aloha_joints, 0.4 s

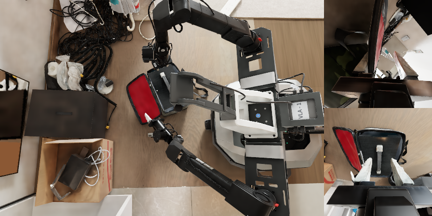R joints 6 107 -57 -5 -5 68, 330 -299 246, 0 -1 -100, -91 -42 0, 49. L joints -29 174 -116 -65 -16 -99, 404 -46 109, 59 -73 -35, 66 18 73, 60. Camera 328 113 1193, 0 -18 -98, -100 -1 0
[-0.510, 3.031, -2.027, -1.140, -0.288, -1.721, 0.59, 0.108, 1.867, -0.999, -0.094, -0.093, 1.191, 0.48]

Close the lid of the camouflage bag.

[-0.493, 3.027, -2.021, -1.194, -0.338, -1.584, 0.59, -0.058, 1.884, -1.127, 0.007, 0.021, 1.081, 0.49]
